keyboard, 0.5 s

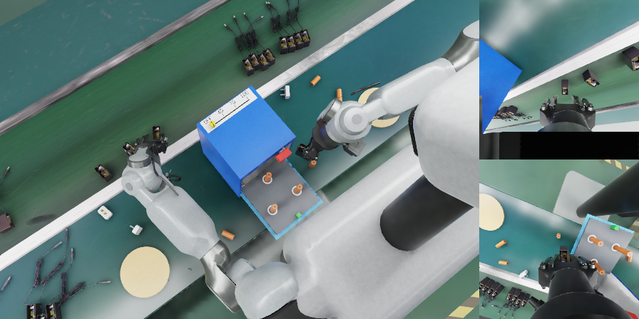R 214 1110 354, -14 99 9, -52 0 -85, 26. L -255 1163 424, -5 76 65, -100 0 -9, 45. Camera 1242, 1 96 28, 100 -1 0

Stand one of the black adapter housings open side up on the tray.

R> a34 r10 s43 q5 x11 L> a1 r1
